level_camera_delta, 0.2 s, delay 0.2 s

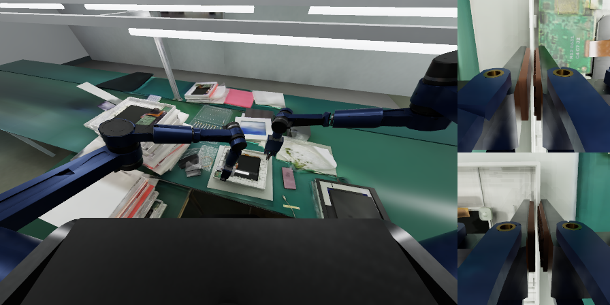R 248 665 490, 0 100 3, 97 1 -26, 2. L -39 672 346, -23 97 8, 26 -2 97, 2. Base. Camera 721, 0 78 63, 100 1 0

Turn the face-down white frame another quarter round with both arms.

R492500521500485499498 L513500485500485499498 B500500500
